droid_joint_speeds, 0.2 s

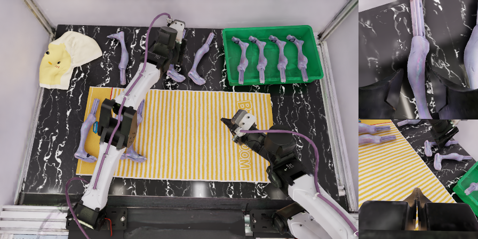R joints 24 65 28 21 -23 -20, 302 -104 167, 64 72 -25, 77 -60 23, 0. L joints -22 157 138 -21 -2 -3, 632 62 20, 73 -25 -64, -31 -95 1, 51. Camera 63 40 911, 31 0 -95, 1 -100 1

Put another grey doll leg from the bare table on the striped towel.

[0.00, 0.00, 0.00, 0.00, 0.00, 0.00, 1.00, 0.00, 0.04, 0.00, 0.04, 0.00, 0.00, 0.40]
